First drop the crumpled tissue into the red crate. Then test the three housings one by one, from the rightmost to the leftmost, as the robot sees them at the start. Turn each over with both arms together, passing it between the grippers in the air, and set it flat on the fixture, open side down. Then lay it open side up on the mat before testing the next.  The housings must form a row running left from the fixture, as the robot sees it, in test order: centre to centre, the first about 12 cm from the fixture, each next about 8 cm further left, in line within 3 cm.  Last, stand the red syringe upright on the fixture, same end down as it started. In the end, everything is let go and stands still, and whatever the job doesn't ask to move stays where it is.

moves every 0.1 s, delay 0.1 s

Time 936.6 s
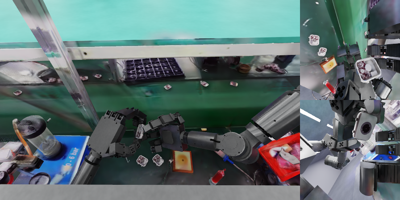C548 R493618313411463473540409495066e606557311 L489617314569572510505481598037e391628223 E500548

hold
R501501500 L496497500
R502501500 L492494500
R503500500 L492494500
R503500500 L493495500
R502501500 L493496500
R502500500 L496498499
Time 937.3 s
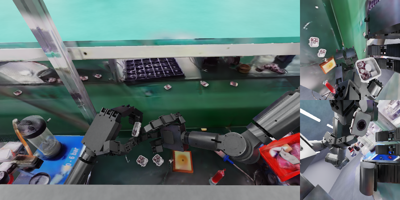C548 R494618313411463473540409495066e607557311 L485614314569572511505481598037e390627221 E500548

R502497500 L496494499
R501494500 L494489500
R501493500 L494488500
R502493500 L494489499
R502494500 L494489499
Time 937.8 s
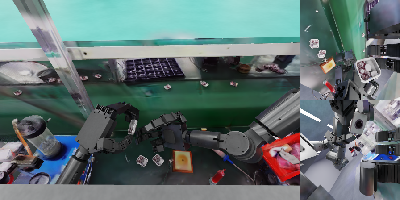C548 R495616312411463473540409495066e608555310 L482609314569572511505481598037e391626217 E500548

R501497500 L497494500
hold
hold
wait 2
L481513508501492506500e498498493
L439537522502476519500e495492477
